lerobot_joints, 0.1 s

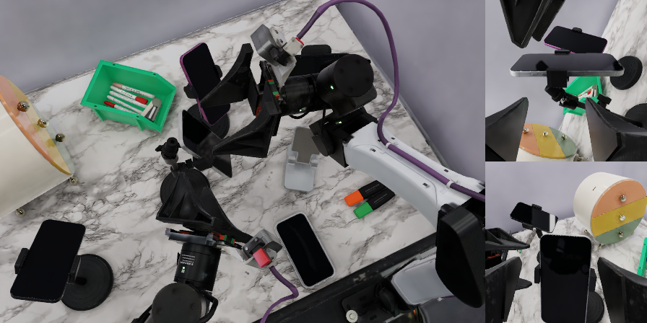R joints 7 94 62 53 -70 32, 369 -87 318, 19 97 13, 96 -16 -22, 90. L joints -61 82 45 38 -25 61, 298 -26 269, 81 -59 1, -28 -40 -87, 64. Camera 121 -16 853, 30 -15 -94, -41 -91 1
{"right_j1.pos": 7.4, "right_j2.pos": 93.7, "right_j3.pos": 61.8, "right_j4.pos": 53.3, "right_j5.pos": -70.1, "right_j6.pos": 32.3, "right_grip.pos": 99, "left_j1.pos": -61.1, "left_j2.pos": 82.2, "left_j3.pos": 45.5, "left_j4.pos": 38.2, "left_j5.pos": -24.8, "left_j6.pos": 61.0, "left_grip.pos": 71}

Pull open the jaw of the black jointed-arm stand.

{"right_j1.pos": 8.8, "right_j2.pos": 96.2, "right_j3.pos": 64.5, "right_j4.pos": 49.8, "right_j5.pos": -67.3, "right_j6.pos": 30.8, "right_grip.pos": 99, "left_j1.pos": -61.1, "left_j2.pos": 82.2, "left_j3.pos": 45.5, "left_j4.pos": 38.2, "left_j5.pos": -24.8, "left_j6.pos": 61.0, "left_grip.pos": 71}
